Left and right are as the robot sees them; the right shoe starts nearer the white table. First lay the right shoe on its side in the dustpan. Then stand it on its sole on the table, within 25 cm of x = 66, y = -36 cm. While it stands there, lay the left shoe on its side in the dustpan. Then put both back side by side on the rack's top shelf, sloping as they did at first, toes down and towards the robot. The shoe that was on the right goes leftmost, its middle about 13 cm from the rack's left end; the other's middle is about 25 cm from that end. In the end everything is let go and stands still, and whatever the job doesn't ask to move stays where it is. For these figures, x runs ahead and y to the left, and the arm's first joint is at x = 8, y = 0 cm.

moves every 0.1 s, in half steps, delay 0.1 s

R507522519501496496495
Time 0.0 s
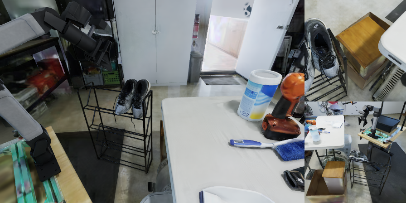C533 R449558406554567551570498429073

R514546537503492490495
R515578544500490492500
R509608542490488497496
R511612541488488497495
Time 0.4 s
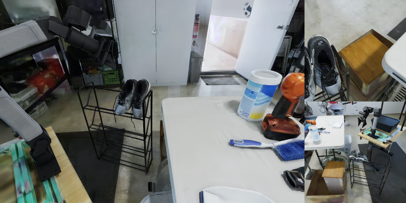C533 R453562414558556559572498431065

R511608541489488495500
R514608539490488493496
R514614539488488492494
R513622541487488494500
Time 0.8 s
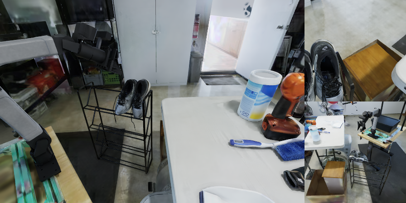C533 R457571423559548565576494435052

R513630541485488496496
R513638541482488497493
R513640541482488497500
R511638541482488497496
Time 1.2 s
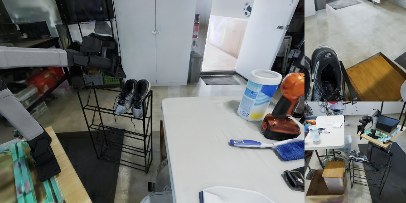C533 R461581433559541570579489439051

R509640540482488497493
R508640540484486498500
R508640540484486498496
R508640540482486497493
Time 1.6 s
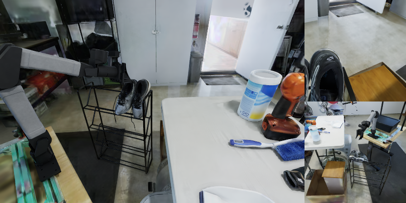C533 R466592442559534573580484442040

R504636538482486499500
R507632541482486499500
R509622540483488501500
R510610538485490502500
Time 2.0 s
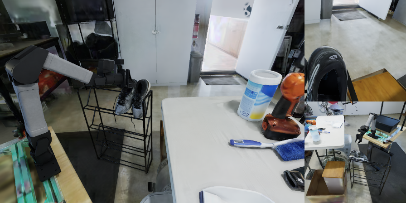C533 R470605449557533575582480446037

R506576531489492501500
R508548531492492500500
R510536532494494498500
R512540532494494500500
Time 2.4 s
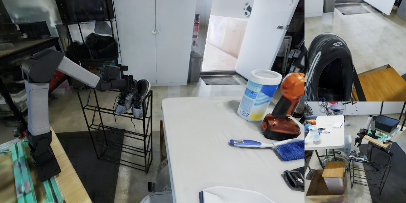C533 R473611454556534576583479448037

R508550525491494502500
R505552520491496504500
R503550518491496504500
R501548517491496502500
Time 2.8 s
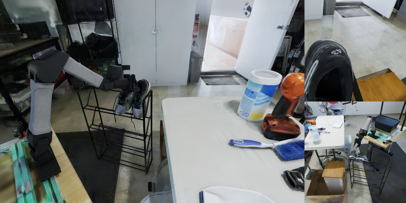C533 R475612457556533576583478448037

R501548517491496504500
R501550517491496504500
R499548512491496504500
R496548505491496504500
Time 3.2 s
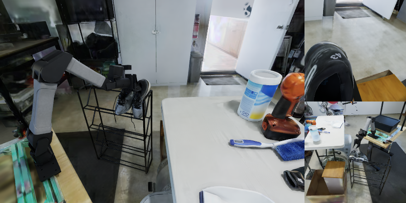C533 R477613460556533576583478448037

R493546502489496503500
R493546502491496504500
R493546502491496504500
R493546502491496504500
R493540502491496504500
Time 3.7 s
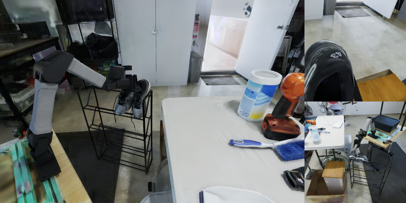C533 R476616460555535576583478449037

R493522502493496502500
R498508501
hold
hold
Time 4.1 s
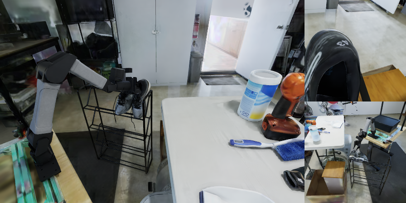C533 R476618460554537576584477451037

hold
hold
hold
hold
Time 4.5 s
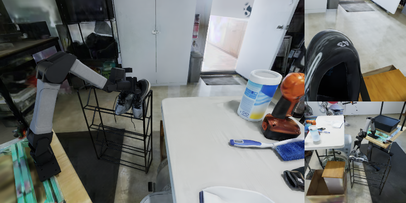C533 R476618460554537576584477451037

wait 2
R515514521505498497500
R527528543507496496500
R532536550507494496500
R531540552507494498500
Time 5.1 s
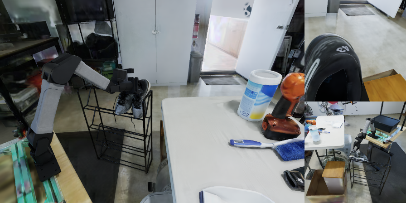C533 R479623466553535577585477452037

R537530560507492496500
R527512545507494496500
R524506540505496497500
R525506542
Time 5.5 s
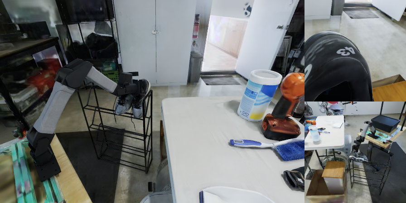C533 R484627474551532580586477454037

R520508533
R509514513
R501518498
R501510498
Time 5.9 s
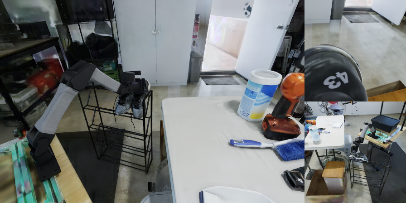C533 R487627478551531580586477454037

R501504498499500502463
R500502500499500502463
R500502500500500500477
R502502499501502498482
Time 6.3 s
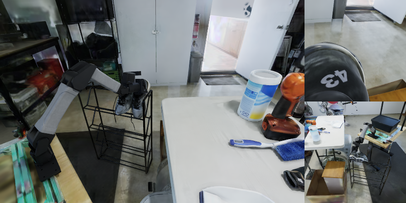C533 R487628478550531581587479455018

R503502497501502498482
R502502499500502500482
R495472482
R489444464
R480414447496502499490
R473384434494502498490
R474352428491504495490
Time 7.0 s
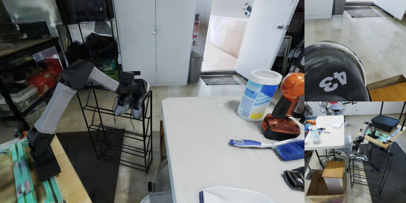C533 R484626472549538578587479455018

R487360451500504492490
R489342451502506486490
R487326442497510487490
R489350451499508487490
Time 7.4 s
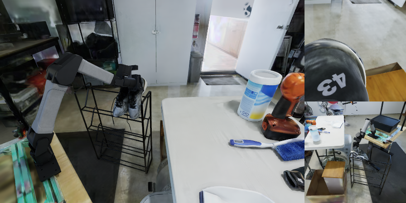C533 R479617463549549572587477457018

R493324450501510482490
R499346468507508481490
R497330451501512482490
R506340471510510480490
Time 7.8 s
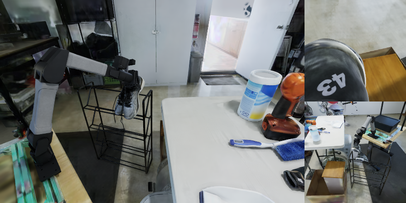C533 R477609455550557565586473457018

R507350481514508479490
R504330472510508478490
R500352469509508484490
R504360478514506481490
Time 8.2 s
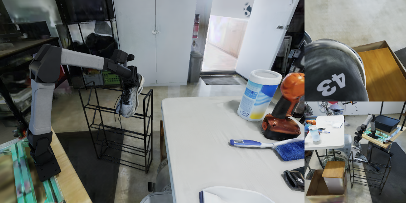C533 R476602450552562559585469457018

R505344462510508478490
R500360463507508481490
R501342438502512480490
R506350456508510477490
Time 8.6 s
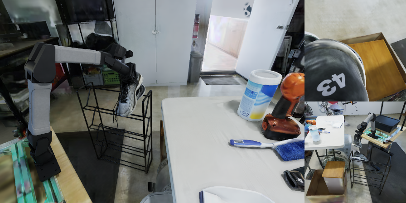C533 R475596445553565554584466458018

R507352438506512479490
R513358425502512478490
R510366411497514481490
R516372405498514479490
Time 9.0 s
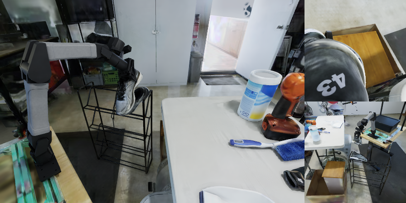C533 R475589436555570546583462458018

R515378402496514476490
R515384396494514477490
R511394424500510477490
R511400424500510479490
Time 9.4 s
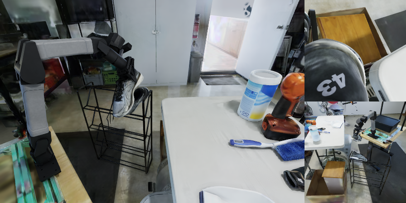C533 R477583423558573537580457458018

R509406415497510481490
R508410398493512481490
R511408416498510479490
R508412413494510477490
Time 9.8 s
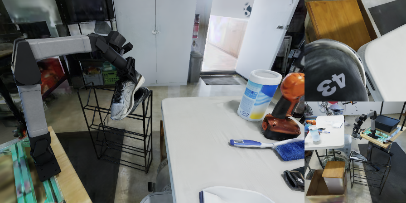C533 R479580412560574529578453458018

R503420407491508481490
R501426392486510484490
R500430411490510483490
R500434411488510482490
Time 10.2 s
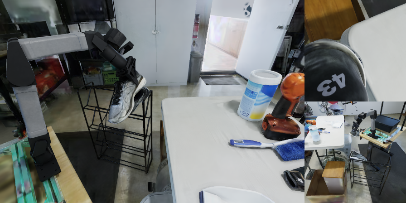C533 R481576400562575521576449459018

R497438406486508484490
R498442389481510486490
R496444405485510485490
R494448405483510487490
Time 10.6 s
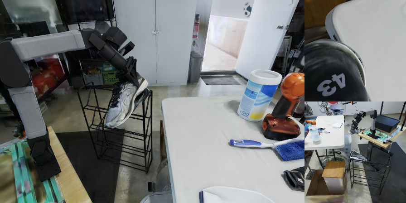C533 R483573389564576513574445461018

R492452402481508486490
R492454388477510487490
R491454406480508488490
R489452407480508488490
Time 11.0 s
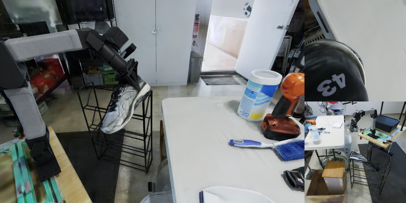C533 R484572377564576504572441463018

R488454403479508488490
R488452389476510489490
R485454406479510488490
R487454407477508487490
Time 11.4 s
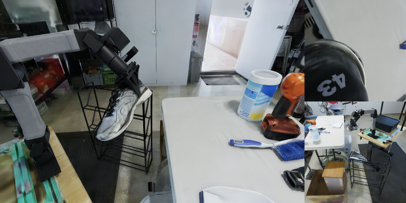C533 R486570365565576495570438465018

R486456403476508489490
R488454389474510489490
R486452409477510487490
R486450411474508489490
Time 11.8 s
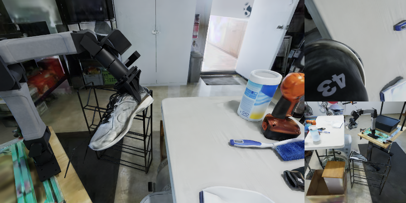C533 R487570353564576485570436468018

R487450407474508489490
R487450392472510488490
R482452410474510489490
R479452411474508490490
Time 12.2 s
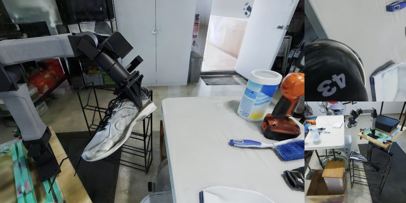C533 R488569341563574476568433471018

R482450410472508490490
R483448400472510490490
R477450412474508490490
R476452425474508490490
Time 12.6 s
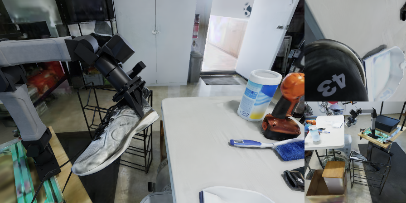C533 R490567329563571468567430475018

R474454437476506491490
R474452439477506492490
R473450442479508492490
R473450449481508493490
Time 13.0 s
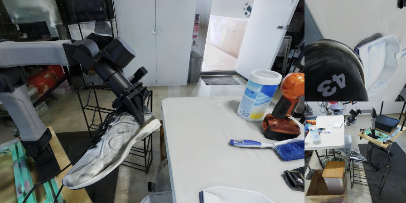C533 R491567322562569463566428479018

R473452457482506491490
R476454460484506491490
R475456462484506491490
R473458463483506493490
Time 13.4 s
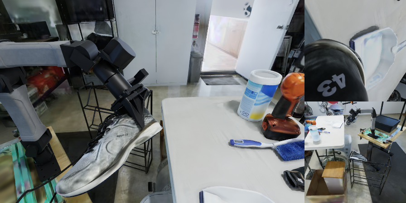C533 R491566319562567460566427481018

R473460463483506493490
R472462467485506494490
R470464473487506494490
R471462477488506492490
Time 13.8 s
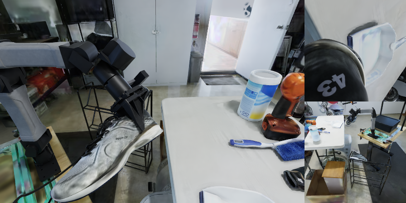C533 R491565316562567459566427482018

R472462482490506493490
R472462482490506493490
R472462482490506493490
R473462484490506493490
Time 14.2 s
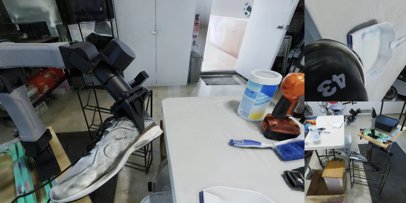C533 R491565316562566457566427483018

R479466488494504492490
R488478492495502495490
R497496497
R502508501
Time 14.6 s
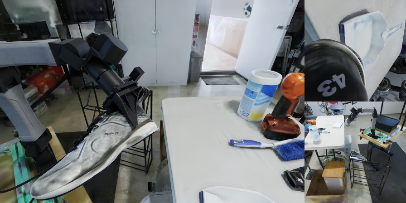C533 R487559314564561453562423484018

R503510503
R505506504
R505506504
R505506504
R505506504
R505506504
R505506504
R503506503
R529506492501490488490
R555506482501480475490
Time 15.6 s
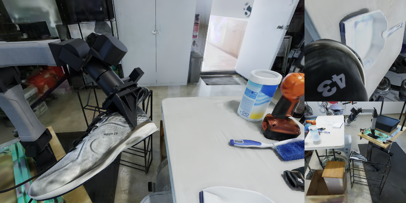C533 R489559313566559454560421485018

R566510473500472471490
R563512474499468473490
R568506480500464471490
R573504485499462468490
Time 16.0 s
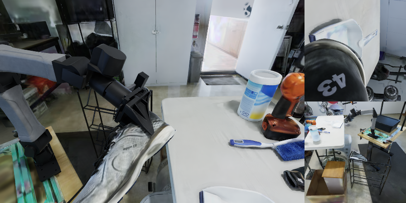C533 R500560306582542461542410490018

R579510487498460470490
R582526488499458473490
R584532490499456475490
R585530493499456473490
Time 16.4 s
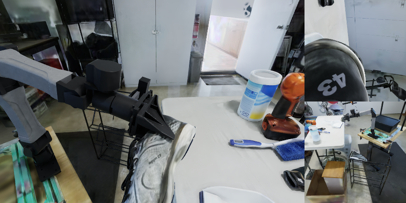C533 R513559300594521473521402497018

R585522495500456471490
R584518497500454469490
R582514496501454467490
R583502494502454465490
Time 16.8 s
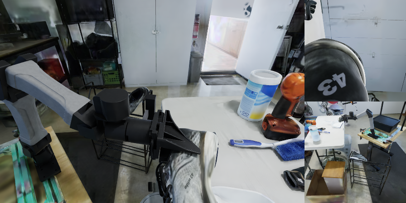C533 R525565294599503488503400500018

R585482495501456461490
R582464496499456458490
R572470504500462463490
R562490507500466471490
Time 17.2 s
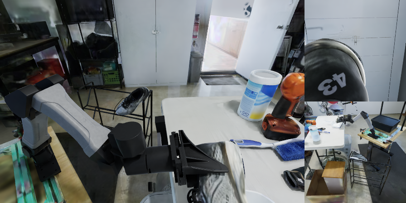C533 R539568290598483503483402499018

R551520512501474482490
R544540514501480490490
R532540513500484494490
R525528513498488493490
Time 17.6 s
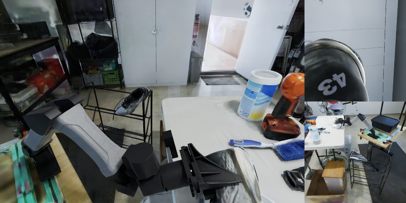C533 R545579289597479509479402496018

R518506516496488491490
R513492514495490488490
R511502513496490491490
R510510515498490493490
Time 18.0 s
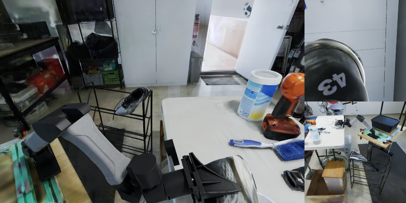C533 R546583289597476510476403497018

R504514514499490496490
R499516512499490498490
R492522512500490500490
R484528512501490502490
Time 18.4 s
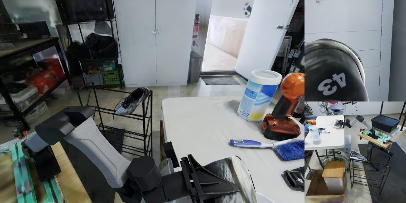C533 R545584290596473511473404498018

R478534511501490502508
R479536507503492505500
R482534505504492507500
R484536504506492510514
